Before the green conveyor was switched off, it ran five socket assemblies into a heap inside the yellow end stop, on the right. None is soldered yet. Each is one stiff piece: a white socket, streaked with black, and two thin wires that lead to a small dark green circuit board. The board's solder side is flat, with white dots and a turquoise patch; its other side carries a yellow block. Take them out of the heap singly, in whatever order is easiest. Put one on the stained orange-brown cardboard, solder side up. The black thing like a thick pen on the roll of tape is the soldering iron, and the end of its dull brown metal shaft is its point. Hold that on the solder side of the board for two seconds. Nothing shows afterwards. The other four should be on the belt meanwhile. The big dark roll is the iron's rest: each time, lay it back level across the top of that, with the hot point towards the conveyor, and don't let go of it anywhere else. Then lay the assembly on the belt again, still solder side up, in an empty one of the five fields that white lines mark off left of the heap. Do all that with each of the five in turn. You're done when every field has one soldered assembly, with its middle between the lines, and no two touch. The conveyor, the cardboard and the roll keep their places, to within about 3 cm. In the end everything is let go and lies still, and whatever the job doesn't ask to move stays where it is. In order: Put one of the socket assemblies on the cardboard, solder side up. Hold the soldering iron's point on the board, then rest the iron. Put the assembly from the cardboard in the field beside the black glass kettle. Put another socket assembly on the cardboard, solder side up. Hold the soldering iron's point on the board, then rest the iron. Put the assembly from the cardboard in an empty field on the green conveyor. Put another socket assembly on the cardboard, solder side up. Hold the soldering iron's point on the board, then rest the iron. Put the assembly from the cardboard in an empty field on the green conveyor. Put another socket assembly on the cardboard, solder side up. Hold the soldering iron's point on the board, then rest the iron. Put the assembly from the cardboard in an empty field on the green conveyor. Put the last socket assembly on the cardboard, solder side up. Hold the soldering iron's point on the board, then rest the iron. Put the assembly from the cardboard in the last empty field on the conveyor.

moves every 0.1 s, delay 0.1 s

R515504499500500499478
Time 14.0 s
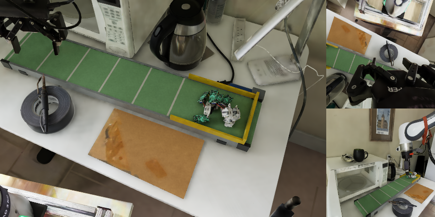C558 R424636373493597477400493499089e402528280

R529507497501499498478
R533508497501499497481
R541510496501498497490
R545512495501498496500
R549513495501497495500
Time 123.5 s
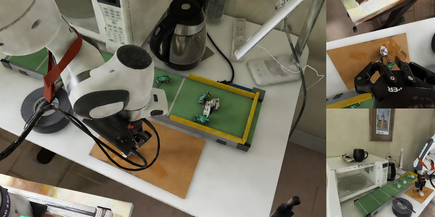C558 R471692346487599496421492560046e425534311

R450479516498496499500
R451483515498496499500
R451486515497496499500
R452487516497496499500
R453487516497496499500
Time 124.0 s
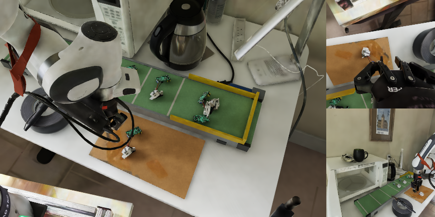C558 R454687354488599493417494556046e416530306

R454487516497496498500
R454487516497496498500
R455487515497496498500
R455487515497496498500
R456487515497496498500
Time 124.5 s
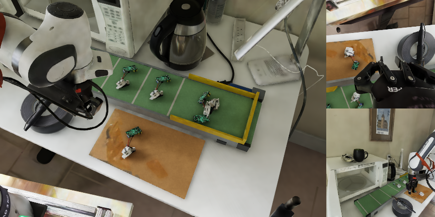C558 R438684363489599490414495550046e410529305

R457487515497496498500
R457487516497496498500
R461488516497496498500
R465489515497497498500
R471490513497498498500
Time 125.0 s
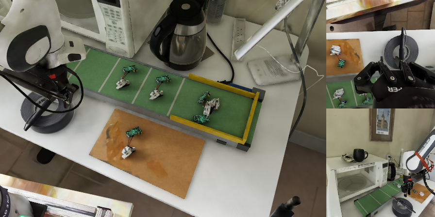C558 R422682370491599487411497545046e406529304

R481492508
R485493506498499499500
R487494504
R487495504
R487495504498500499500
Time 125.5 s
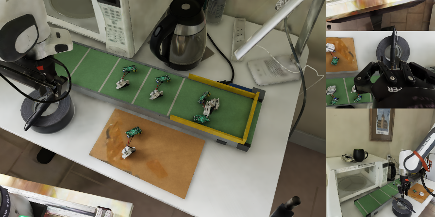C558 R416680373491599486409498542046e405529304

R487495504
R488496504
R488496503498500499500
R489497503
R491497502
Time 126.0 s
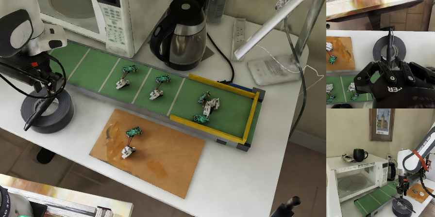C558 R413679375492599486409498541046e404529304

R494498500
R496499499
R497499499
R497499499
R497499499
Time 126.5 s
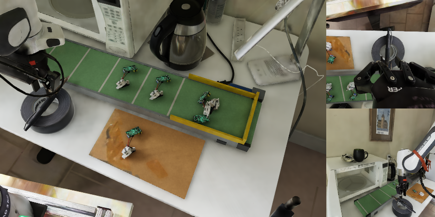C558 R412679375492599486409499541046e404529304

R497499499
hold
hold
hold
R502500500
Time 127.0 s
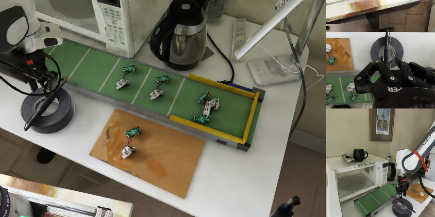C558 R410678375492598485409499542046e404529304

R502500500
R502500500
hold
hold
hold
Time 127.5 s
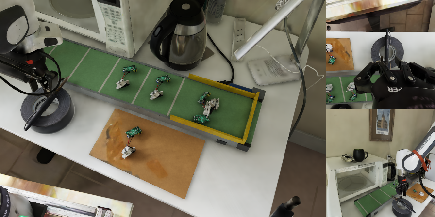C558 R411679375492598484409500542046e404529306

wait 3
R499514498
R499527495
R498534495
R498537495
R498534496
R498529497
R499519499
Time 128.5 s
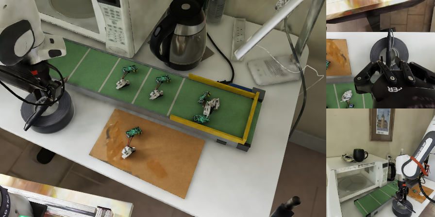C558 R410689373492598482409500542046e406531314

R500511500
R500505501502499499460
R500502502503499499460
R500501501502499499460
R500501499501500499467
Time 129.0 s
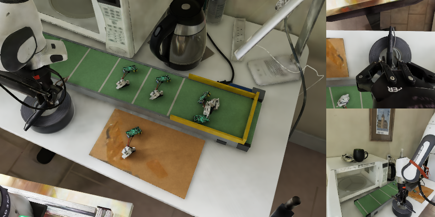C558 R410692373493598484409500541025e407533317

R500501498500500500476
R500500498500500500481
R500500498500500500481
R500500498500500500481
R500500498
R500500498
R500500498
R500500498
R507487493
R514474488499501501490
R524469479496506504490
R532466473492509507490
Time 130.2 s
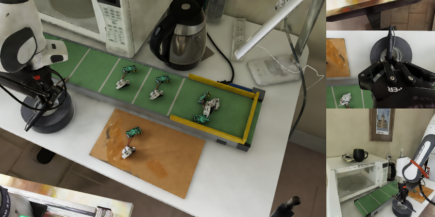C558 R413690372493598483410501543020e407532315

R530470474492509508490
R530475473491511510490
R528479474490512512490
R523483479491511512490
R526484480491512513490
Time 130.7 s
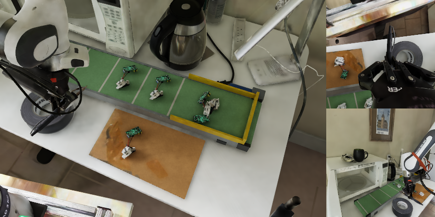C558 R426683360482595473417500556020e410530308

R527484480490513514490
R524486483491512513490
R526487483491513513490
R528488482490513514490
R524489485491512513490
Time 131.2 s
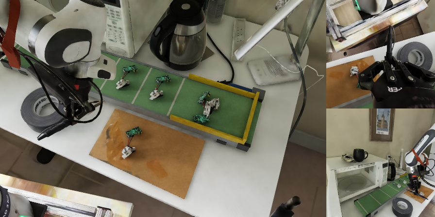C558 R437680350468588466427500569020e415531308

R525489486492511513490
R523490488492511513490
R521490490493510512490
R518490492494509511490
R511492498497506510490
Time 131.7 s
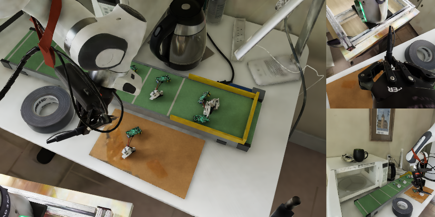C558 R447678343455581462438502578020e421533312

R508492500498505509490
R506492501498504508490
R505491501498504508490
R505491501499504508490
R506491501499504508490
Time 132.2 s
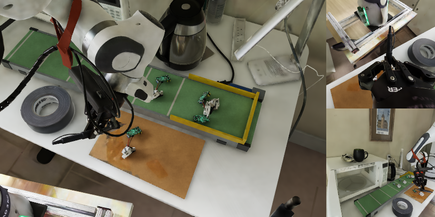C558 R451677340451578461441503581020e424535314

R506491501499504508490
R506491501499504508490
R503492502500503507490
R501493504501502507490
R499493506502502506490
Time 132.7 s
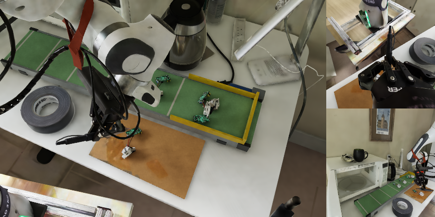C558 R453677338447575460444504583020e426536316

R497493506502501506490
R497492507502501506490
R497492507502501506490
R498494507502502505490
R499497505501501503490
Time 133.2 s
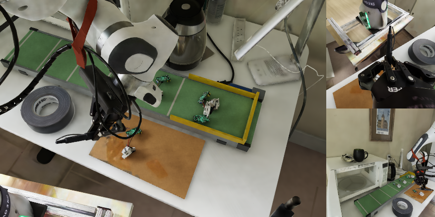C558 R453675339444574461444501583020e427536316

R499499503
R498500501
R498501501
hold
hold
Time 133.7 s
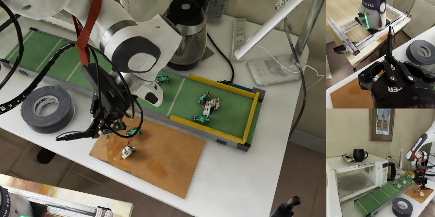C558 R453675340443573462444500583020e428537317

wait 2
R507507499
R513513498
R515515498
R512518499
R509520500
R505519501
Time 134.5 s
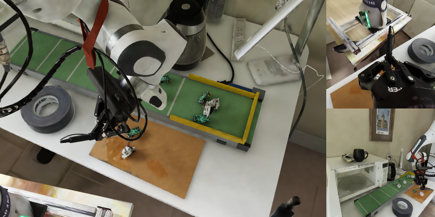C558 R456678339442572462445501584020e430539319

R503516501
R501514501
R501513501
R500512500
R499512500
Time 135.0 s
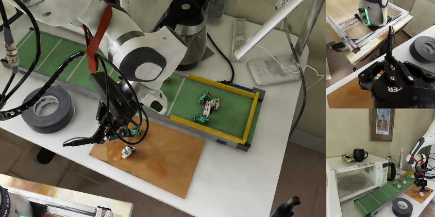C558 R456682339442572461445501584020e432540322

R499510499
R499509500
R500508500502500498490
R500508500502500498490
R500508499502500498490
R500508499502499498490
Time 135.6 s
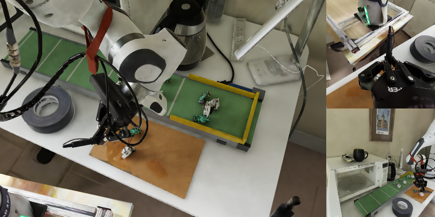C558 R455683339442572462445501584020e432541322

R499507498
R499505499
R499502500
R499501500
hold
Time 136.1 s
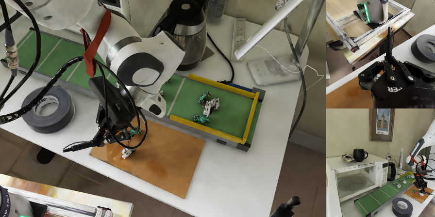C558 R455685338443573462445500583020e432541322

hold
R499501501
hold
hold
R499500499
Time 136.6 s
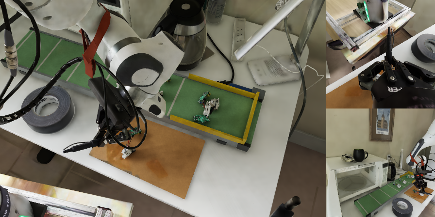C558 R455685338443573462445500583020e432541322

R499499499
R499500499
hold
R499500498
R499500498
R499500498
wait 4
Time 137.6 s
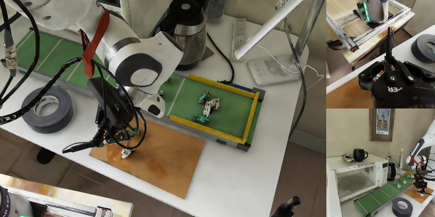C558 R454685338443573462444500583020e432541322

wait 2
R495488506
R489476512
R478475521504496497490
R468476528506492494490
R463480529507490493490
R460487530509489491490
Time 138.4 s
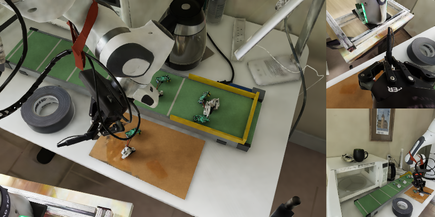C558 R448681345448576461439498579020e427538320

R460493529510489490490
R463496526510490491490
R463497526510490491490
R463497527510489490490
R465497527509490491490
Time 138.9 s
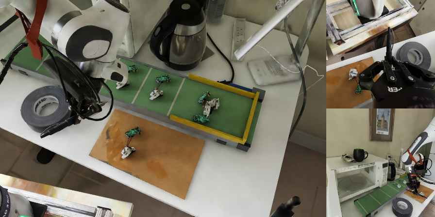C558 R436681354461584463428496569020e418533315

R463497528510489491490
R463497529510489491490
R465498528510490491490
R464501528510489491490
R466503526510489491490
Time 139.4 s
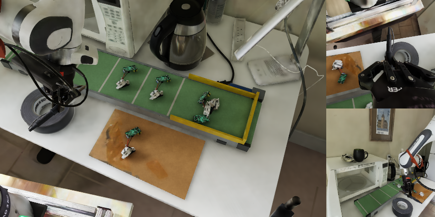C558 R421682366476592469417497555020e410531313

R470505524509490492490
R478503518507492493490
R486506514505494494490
R492509511504495495490
R495511509503496495490
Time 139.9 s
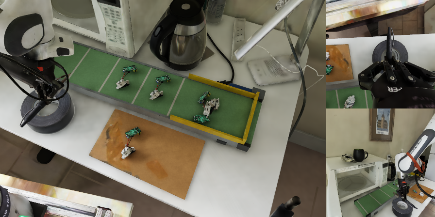C558 R411685372485596476412498547020e407531314

R495512508502496496490
R496511508501496496490
R497510507501497497490
R499510506501498497490
R499510506
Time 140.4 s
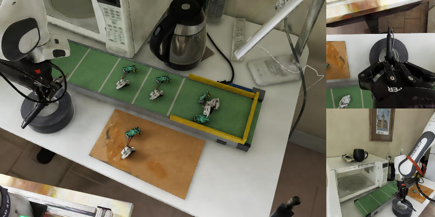C558 R410689373487597478410498544020e407532317

R500511505
R499509505
R499506505
R499503505
R499501506
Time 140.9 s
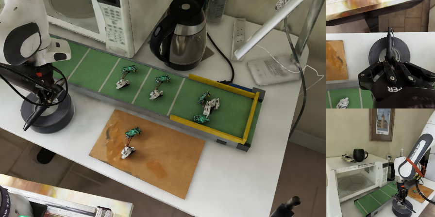C558 R410691373488597478410499544020e407533319

R499501506
R499500505500499499523
R500501504500500499523
R501501503499500500523
R502501502499500500514
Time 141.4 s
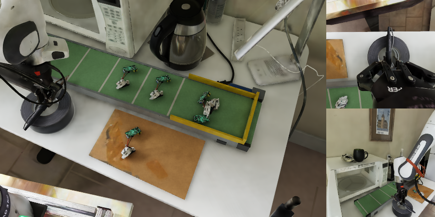C558 R409691375490597479410500543037e407533320

R501501500499500500506
hold
R501500498
R501499498
R501499499
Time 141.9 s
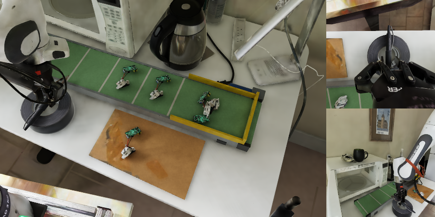C558 R410692375490597478410500543043e407534320

hold
hold
hold
hold
hold
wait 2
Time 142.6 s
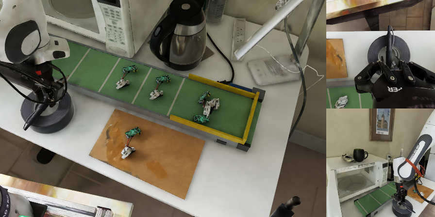C558 R410692375490597478410500543043e408534320

R506486499
R512472498
R525470492502501500524
R535472486503503500524
R541478479504503500521
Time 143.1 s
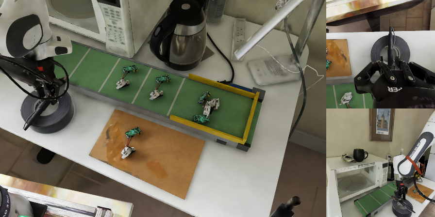C558 R415686375490597477411501545054e408532316

R543487472504503501512
R542493470504502501500
R540497470504502501500
R539499472505502500500
R540500473505503500500
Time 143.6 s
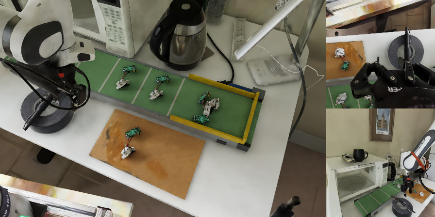C558 R431684365487597480414499550066e410530308

R540501475506503499500
R540502476506502499500
R541502476507502499500
R540502477507502499500
R541502477506503499500
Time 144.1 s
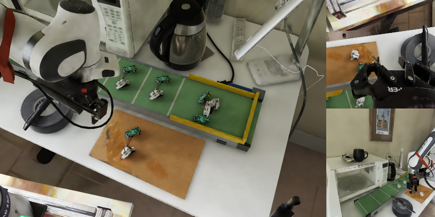C558 R445685357486598483416497555066e413530306

R541502476506503499500
R541503477506502499500
R542504478506502499500
R540504480505502498500
R536505484505502498500
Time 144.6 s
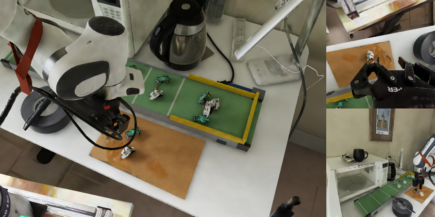C558 R462685346485598489420494559066e417530303

R531506488504502499500
R523506494504501499500
R519506496504501499500
R517505498504501499500
R516505498504501499500
